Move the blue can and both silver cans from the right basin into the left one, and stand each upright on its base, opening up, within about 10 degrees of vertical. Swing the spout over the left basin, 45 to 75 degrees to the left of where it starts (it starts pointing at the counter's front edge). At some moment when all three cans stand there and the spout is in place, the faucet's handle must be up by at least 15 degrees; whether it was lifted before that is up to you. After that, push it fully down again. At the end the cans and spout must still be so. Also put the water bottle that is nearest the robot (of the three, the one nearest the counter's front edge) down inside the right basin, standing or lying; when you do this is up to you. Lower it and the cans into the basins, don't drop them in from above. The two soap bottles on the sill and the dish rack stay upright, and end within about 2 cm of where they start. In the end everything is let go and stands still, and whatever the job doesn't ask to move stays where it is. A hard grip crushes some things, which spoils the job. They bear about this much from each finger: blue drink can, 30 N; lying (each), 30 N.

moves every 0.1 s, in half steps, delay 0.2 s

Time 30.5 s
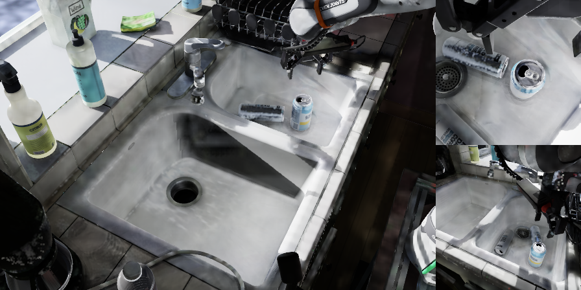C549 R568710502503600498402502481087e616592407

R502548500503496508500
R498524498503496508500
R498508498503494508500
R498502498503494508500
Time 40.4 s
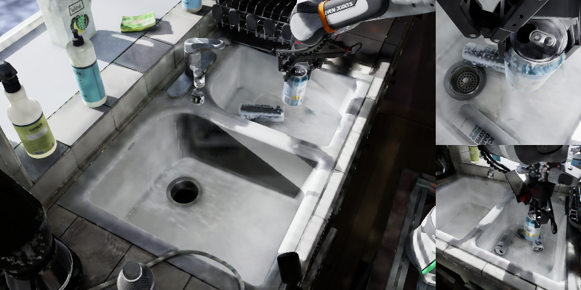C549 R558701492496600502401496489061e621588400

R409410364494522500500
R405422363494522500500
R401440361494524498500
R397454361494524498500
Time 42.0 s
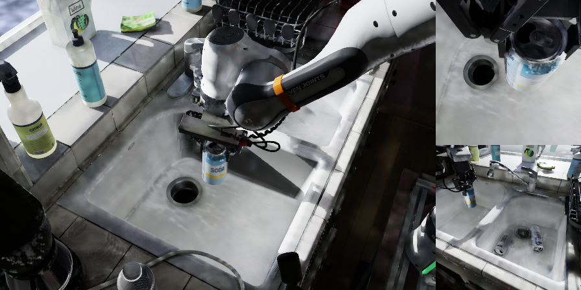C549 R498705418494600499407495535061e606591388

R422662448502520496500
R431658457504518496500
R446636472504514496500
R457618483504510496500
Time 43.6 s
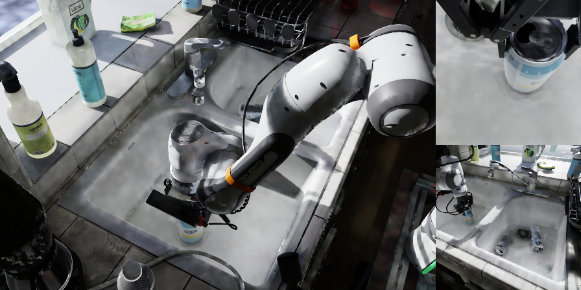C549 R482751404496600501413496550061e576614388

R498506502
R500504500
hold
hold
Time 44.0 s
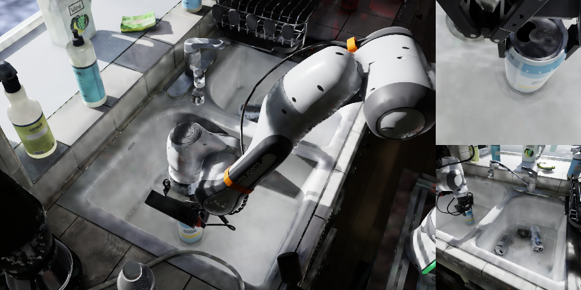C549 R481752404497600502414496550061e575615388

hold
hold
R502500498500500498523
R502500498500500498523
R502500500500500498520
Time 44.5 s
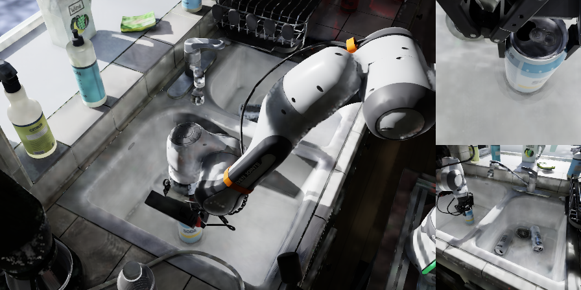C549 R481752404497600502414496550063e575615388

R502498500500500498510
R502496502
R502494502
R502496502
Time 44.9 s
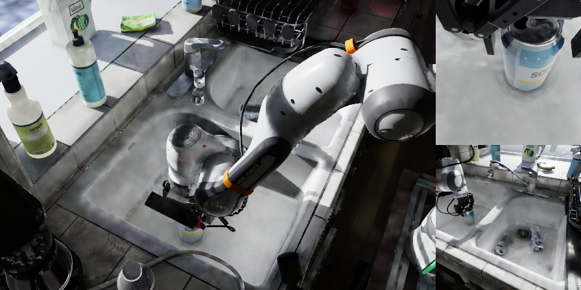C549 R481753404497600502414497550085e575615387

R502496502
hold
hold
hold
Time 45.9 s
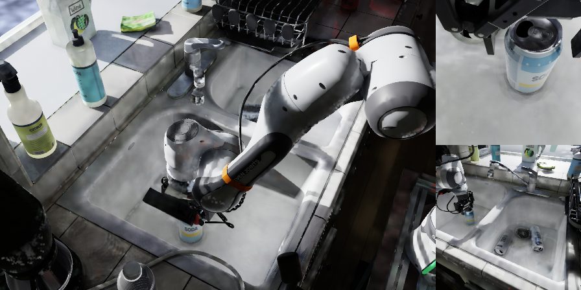C549 R480748405498600502414497550085e577613388

R583352558498452506500
R602346570499440508500
R619356583503428508500
R627368589507420508500
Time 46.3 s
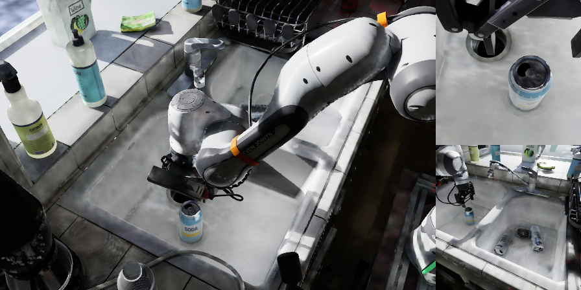C549 R484730412495600502407495537085e586604389

R632388596510412505500
R632406602514408503500
R627428613516408501500
R624442623518408501500
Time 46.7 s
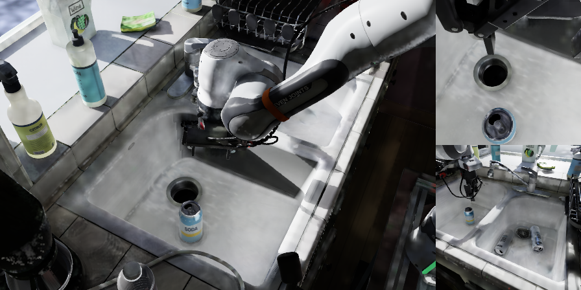C549 R498710429492600504400491501085e604592391

R617462636518412499493
R611474642520414498493
R602492649518418499500
R592506651518420499500
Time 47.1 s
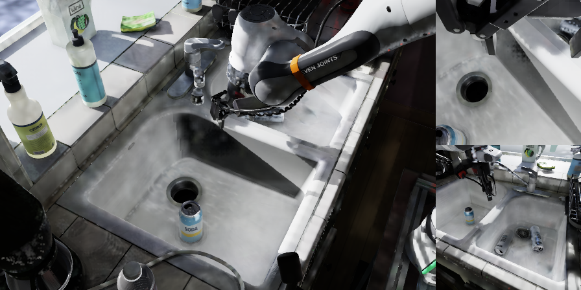C549 R515701449490599508409495459080e616588391

R575528645518422499500
R562546636520424498500
R543584615520424496500
R532612600520424494500
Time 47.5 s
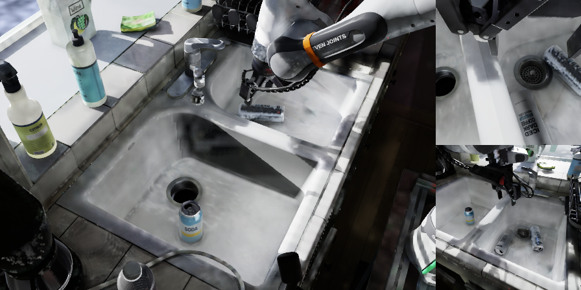C549 R530701472491599512430502428078e619588395

R527636590519428492500
R527646590519430492500
R534634602518442497500
R541618613516450501500
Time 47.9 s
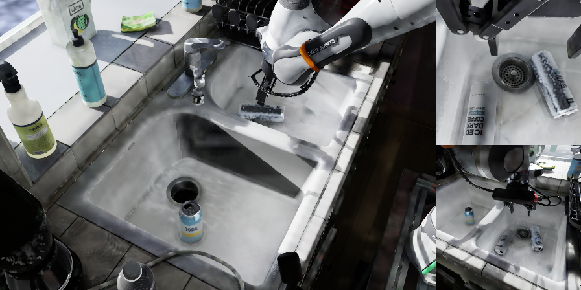C549 R538715487491598517459512409078e613592403

R534598608512464505500
R524582600511472507500
R504568574507482508500
R488558551507486510500
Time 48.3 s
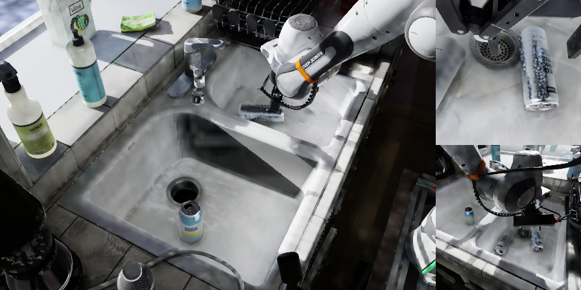C549 R547733501490597521481519404078e606599414

R478538532505490510500
R477520520505494510500
R481508513505496508500
R485500513505496508500
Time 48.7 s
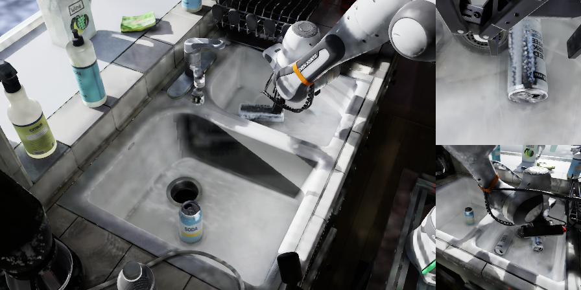C549 R548742507489597521486520403078e604605421

R487498511505496508500
R489500509503496508500
R490502507502496506500
R496502506
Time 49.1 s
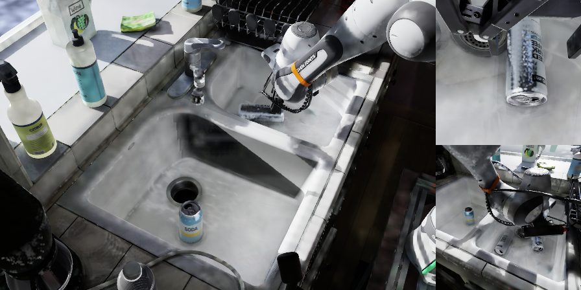C549 R547742508488597522486520403078e604606422

R498502504
hold
hold
hold
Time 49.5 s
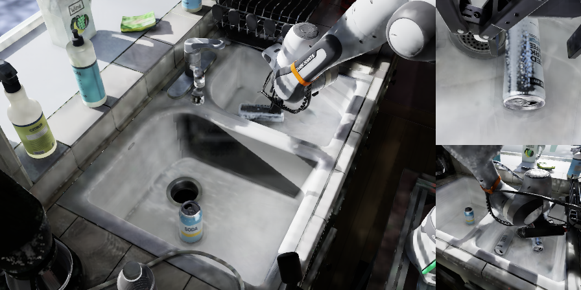C549 R546742509485596523487521403078e604606423

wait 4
R500516502
R500534504
R499556508
R495572512500502498500
R493574515
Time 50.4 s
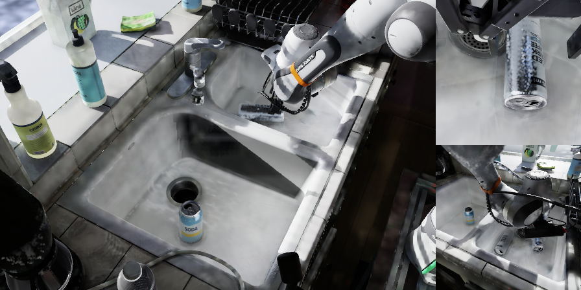C549 R546744509485596523487521403078e603608424

R489568519
R489554519
R489544517
R491526513
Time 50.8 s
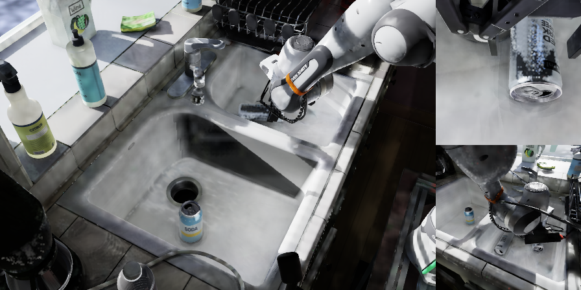C549 R546754510486597522487520403078e600614428

R493514511
R494504506
R496500504
hold
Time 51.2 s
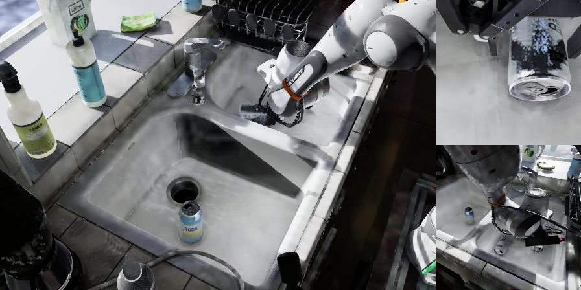C549 R545759512487597522488521403078e598617430

hold
hold
hold
R500500500500502500477
R500500500500502500477
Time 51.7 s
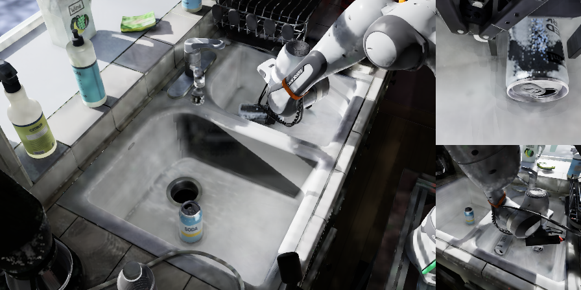C549 R545758512486596523487521403078e598618430

R500500500500502500482
R500500500500502500492
hold
hold
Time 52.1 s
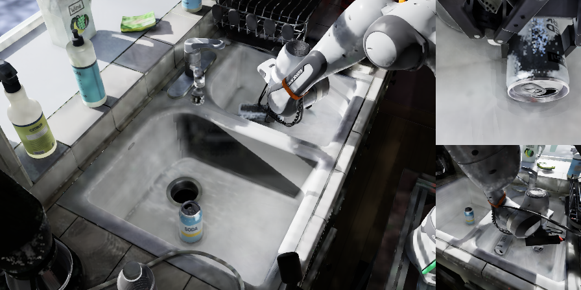C549 R545758512486596523487521403056e598618430

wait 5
R500484498
R502466496
R504444494
R507424489
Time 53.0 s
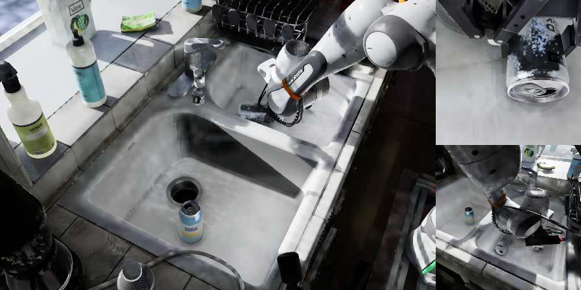C549 R545758512486596523486521403056e598617430

R511422483
R518428477
R522450472496498496500
R522468472496498494500
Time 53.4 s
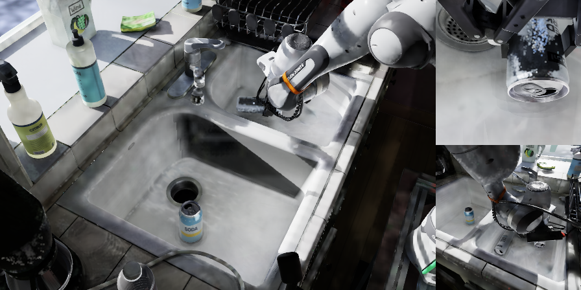C549 R543751514484596525486523404056e600615428

R522482472496498494500
R520488474496498494500
R520488476496498494500
R518486479496498494500
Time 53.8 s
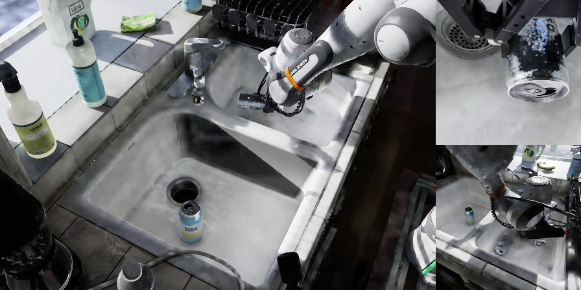C549 R543748513484596525485522404056e601612426

R515484483496498494500
R511486489
R508490493
R506498498
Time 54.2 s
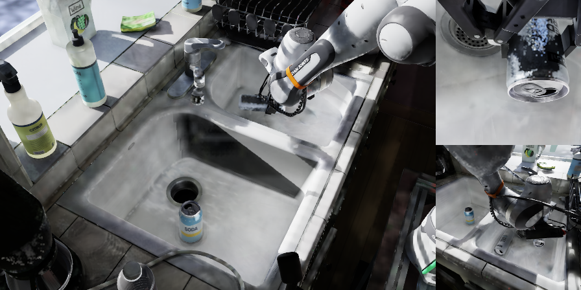C549 R545747511486596523486521403056e602610425

R502504502
R500506504
R498504504
R496504504
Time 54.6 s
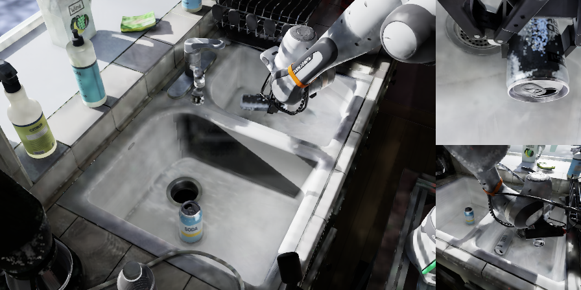C549 R546745510487597522487520403056e602609424

R496504504
R496504504
R496504504
R496504504
R496504504
R496504504
R496504504
R496502504
R494500506
R496500504
R496500504
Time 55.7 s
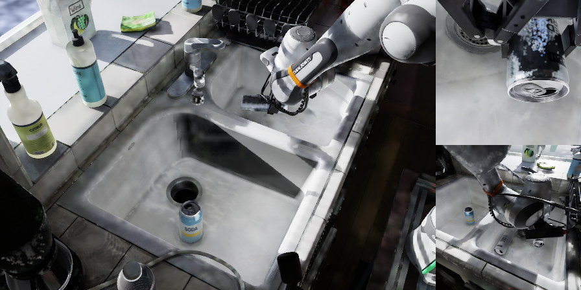C549 R546746510487597522487520403056e602609424

hold
hold
hold
hold
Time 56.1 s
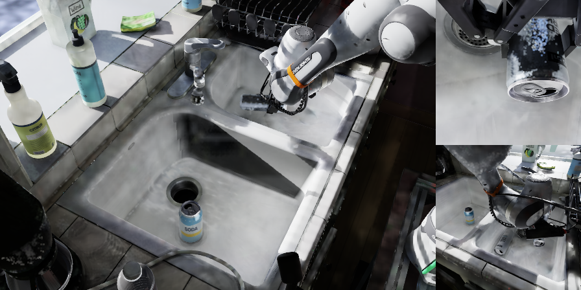C549 R546746511487597522487521403056e602609424

hold
R497476492
R495454486
R485418457500506498500
R479386429500510496500
R474360392498514494500
R473348362494518494500
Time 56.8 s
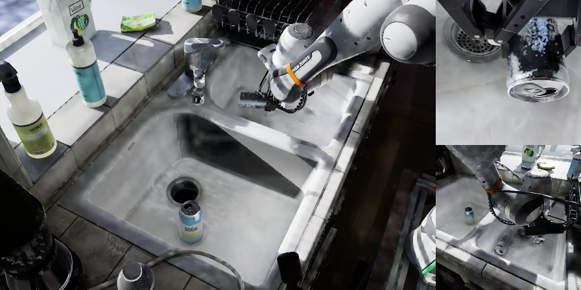C549 R543742510487596524486522403056e602607422

R484340347488524495500
R496340346484526497500
R506342347478530498500
R515348348474532496500
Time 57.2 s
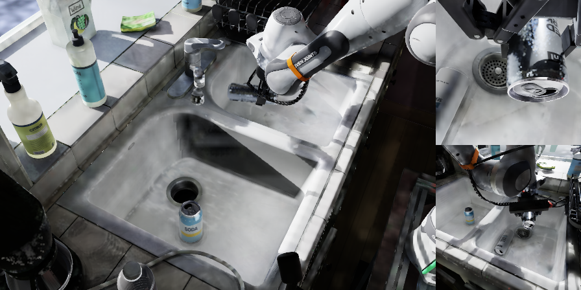C549 R534721495491597523478520405056e606597408

R512366337469532492500
R505386323467532490500
R489418308463530487500
R477442297461528485500
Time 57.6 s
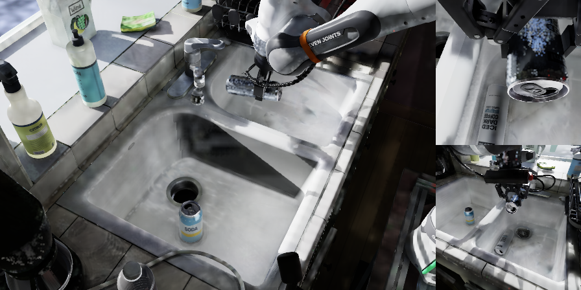C549 R533699475497599512463510408056e618588396

R470472294460526479500
R466494296458524475500
R467516298458522471500
R467534304455524467500
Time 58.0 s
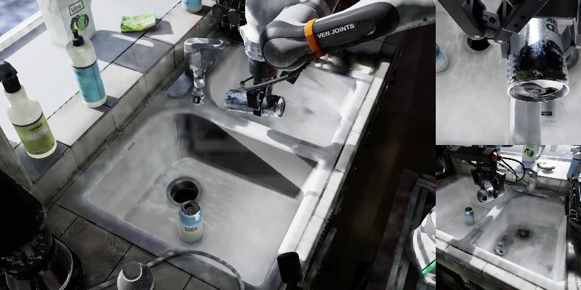C549 R530691447506600495451499413056e622586390

R465554310455524461500
R464568316453524459500
R462582322454524455500
R461592326454524453500
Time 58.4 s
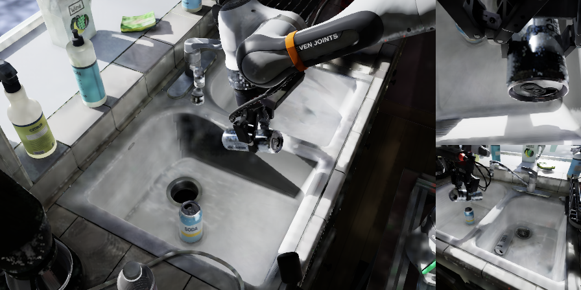C549 R526696418521594475440492420056e614588389

R461600332456524451500
R461606336456524449500
R465608350454522447500
R469610362454522445500
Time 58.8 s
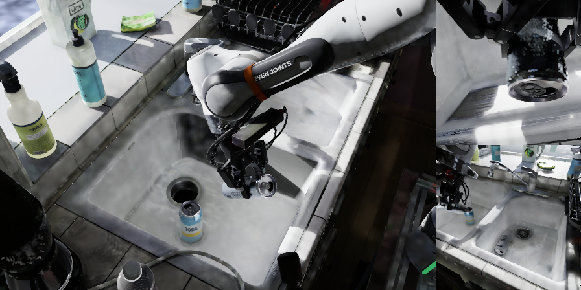C549 R523710393537581454429492430056e597597392

R480594397452520449500
R489580429452520451500
R502562472451520458500
R510548503447520460500
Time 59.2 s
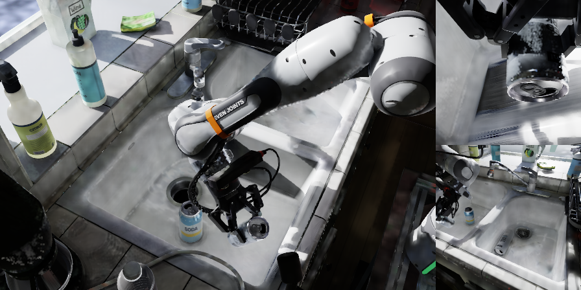C549 R523728375551558437422500438056e579613397

R509538519454520469500
R504534524458518479500
R495530512469512488500
R488524501476508496500
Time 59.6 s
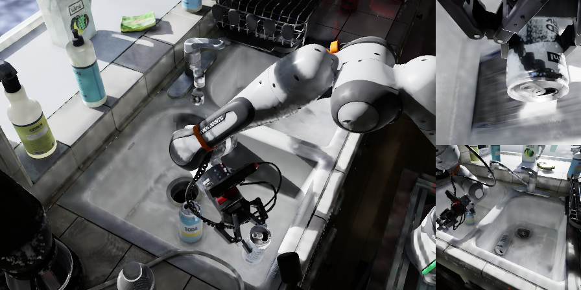C549 R528739376555534424418506443056e570631404

R483518491480504502500
R481516485484504503500
R481504485484504505500
R481502487488506505500
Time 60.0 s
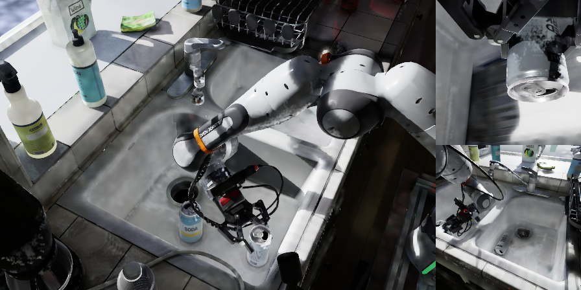C549 R529745378554525420416507445056e568641409

R483502487488506507500
R483502487490506507500
R483502487490506507500
R483502487490506507500
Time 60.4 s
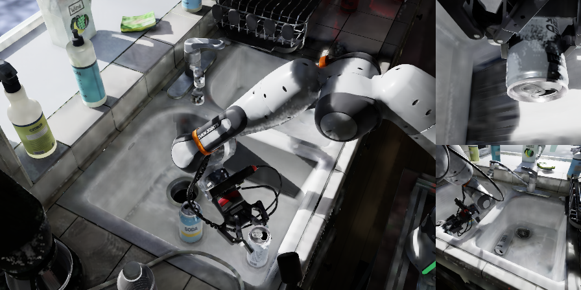C549 R529745378555524420417507445056e567643410

R485502489490506505500
R491502493494504504500
R496502498
hold
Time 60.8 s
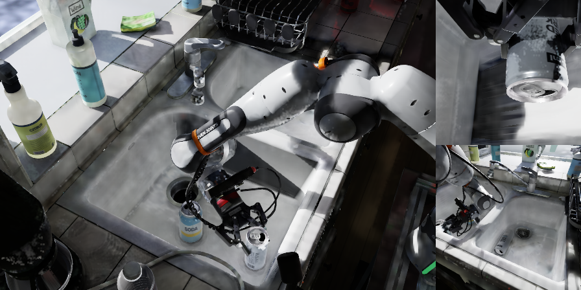C549 R527746377553522418416503446056e567644410

hold
hold
hold
R500500498502500500522
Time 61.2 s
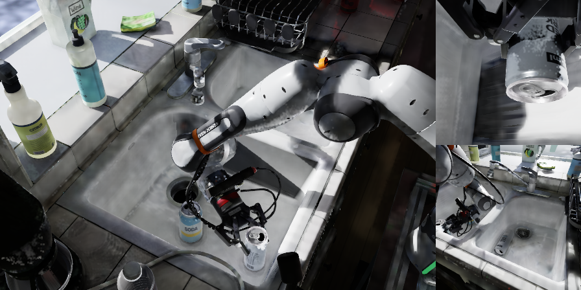C549 R527746377552522417415502447056e567644411

R500500500502500500522
R500498500500500500519
R502496500500500500509
R502496500
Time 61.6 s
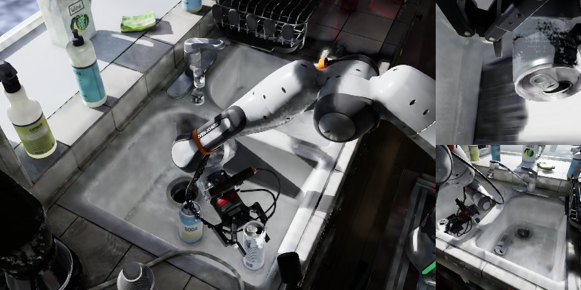C549 R527746377552522417415502447074e567644411

R502496500
R502496500
R502496500
R502496500
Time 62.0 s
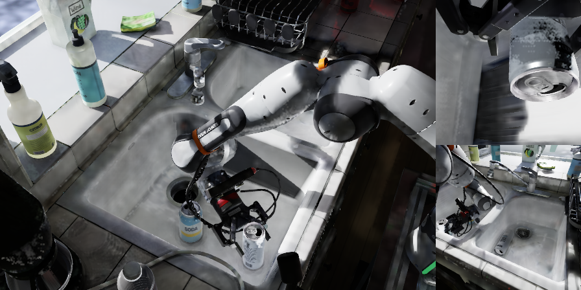C549 R527746377552522417415502447078e567644410

R502496500
R502496500
R496478506502498500500
R491460511506498500500
R489438511512494499500
R490420507518492499500
R498414500524490496500
R510414493528488496500
R521412488534484495500
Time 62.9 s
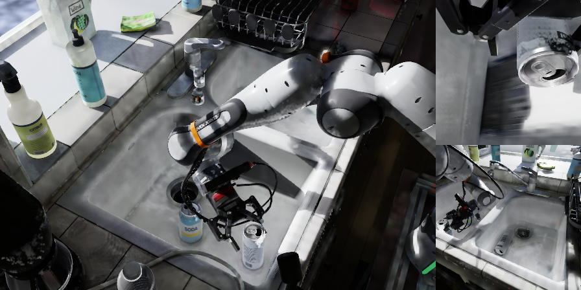C549 R523740378551526418415501447078e568639409

R529412484540482495500
R532394477552480498500
R536378473564478503500
R539368479569476509500
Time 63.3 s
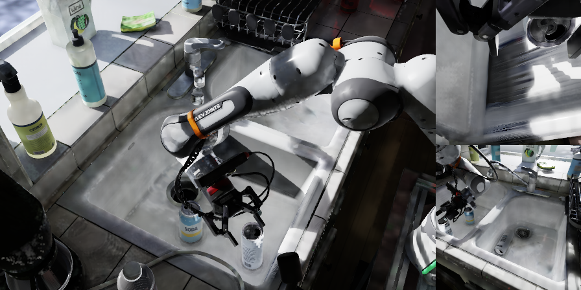C549 R522727375556536426419508442078e572627403

R541362489567476513500
R544376521557482516500
R542396549546486521500
R544420599530492526500
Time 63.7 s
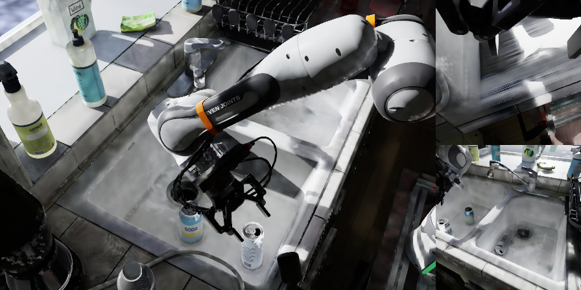C549 R524707370563557446426521436078e581609392

R542438633518496531500
R547456665507496538500
R550468683499496542500
R558482688496494546491
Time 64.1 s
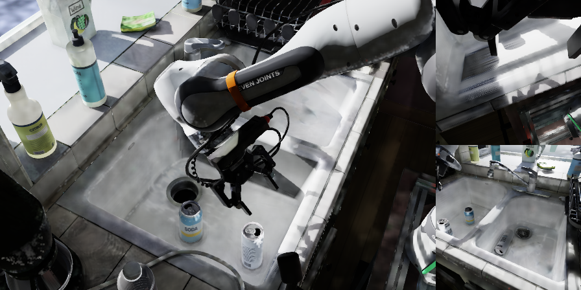C549 R527693381556572459426520435078e595597388

R562490688498494548491
R570502681500492548494
R572510675502492548500
R575524669502490550500
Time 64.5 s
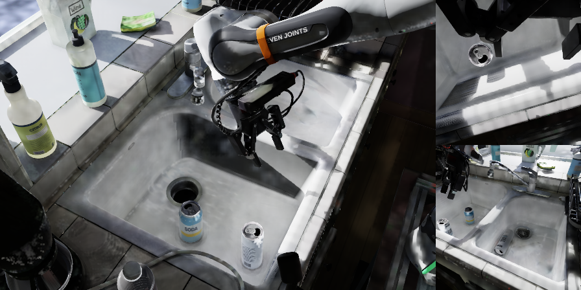C549 R533690409538581456424500435069e607591392

R575534667502490550500
R575548663502488552500
R572560657500488552500
R565578643502488554500
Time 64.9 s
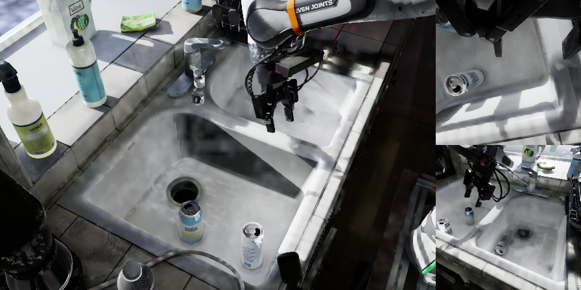C549 R542693436517588457429481433069e616588395

R560594634504488556500
R544616609506488552500
R533630590508488548500
R513648559507488540500
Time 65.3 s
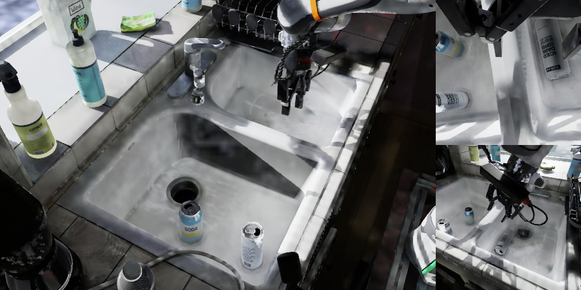C549 R553703459494590458440463429069e619589400

R499658540505488536500
R487648519504488526500
R483636507501490518500
R480606502503492512500
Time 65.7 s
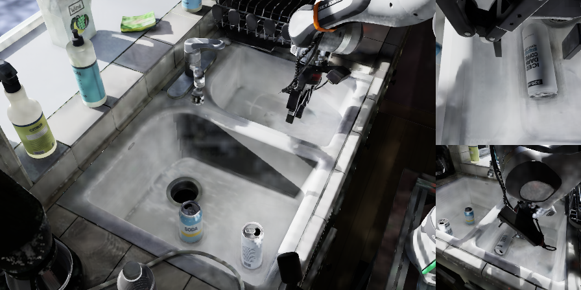C549 R556723467476588459452453426069e615593408

R480578500503494508500
R482544505502496506500
R487520511
R489506515
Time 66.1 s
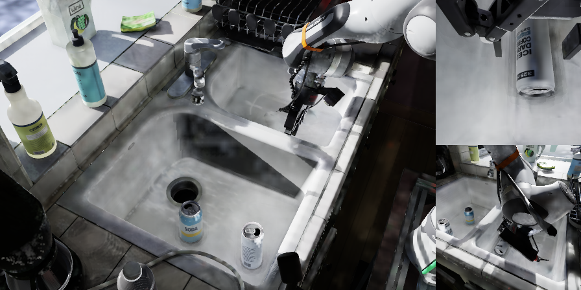C549 R555739465473587458457450424069e608599414

R491502517
R491502515
R493504513
R495506508
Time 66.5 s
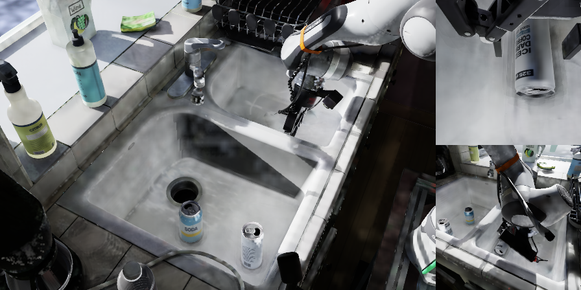C549 R554740466472587459458450424069e607600415

R496506504
R498506500
hold
hold
